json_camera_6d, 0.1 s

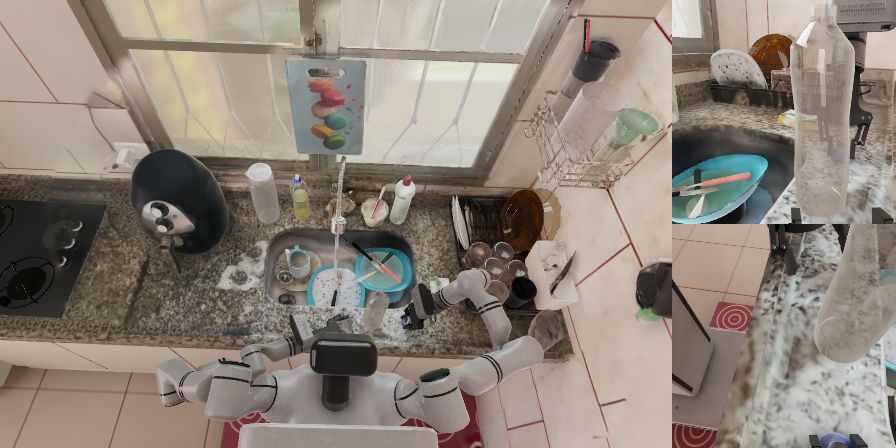R 234 324 1295, -46 53 71, -15 -84 53, 30. L 41 332 1253, 86 -15 48, 41 77 -49, 63. Camera 1281, 2 -54 -84
{"right": {"position": [0.234, 0.324, 1.295], "rotation": [-0.874, -0.140, -0.465, -0.148, -0.836, 0.529], "gripper": 0.030}, "left": {"position": [0.041, 0.332, 1.253], "rotation": [0.296, -0.615, -0.731, 0.406, 0.774, -0.486], "gripper": 0.063}}

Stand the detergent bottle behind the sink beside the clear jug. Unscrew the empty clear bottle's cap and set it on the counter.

{"right": {"position": [0.233, 0.324, 1.296], "rotation": [-0.875, -0.146, -0.461, -0.139, -0.836, 0.530], "gripper": 0.052}, "left": {"position": [0.041, 0.332, 1.253], "rotation": [0.293, -0.615, -0.732, 0.407, 0.773, -0.487], "gripper": 0.064}}
